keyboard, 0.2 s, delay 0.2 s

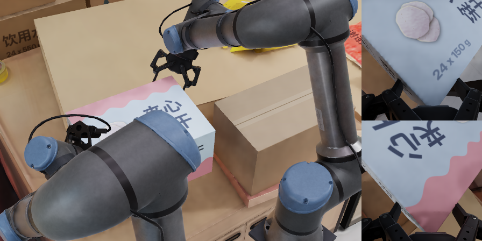R -43 1121 1233, -39 81 -43, -91 -31 26, 88. L -193 1121 910, 36 80 49, 93 -26 -27, 88. Camera 1311, 0 71 70, 100 0 0

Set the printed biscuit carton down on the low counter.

R> a7 f10 s3 x1 L> a6 f10 s4
